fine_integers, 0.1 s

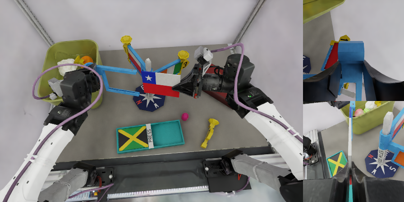R 265 -73 326, 31 94 -15, 91 -34 -25, 4. L 374 234 308, 93 17 -33, 33 1 94, 40. Camera -33 32 816, 45 -3 -89, -7 -100 -1
26528,-7313,32569,-16518,-9038,-11767,386,37376,23400,30759,13819,15826,11722,4002

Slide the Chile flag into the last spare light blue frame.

26670,-7319,32833,-16498,-9048,-11880,0,37558,23383,32616,13124,15681,11847,0
